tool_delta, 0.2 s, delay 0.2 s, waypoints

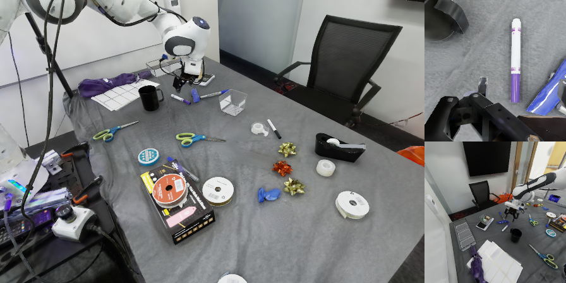R -164 530 987, -33 90 28, 65 0 76, 81. Camera 615, -3 67 74, 100 5 0

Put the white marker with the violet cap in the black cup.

R490500528500499500458
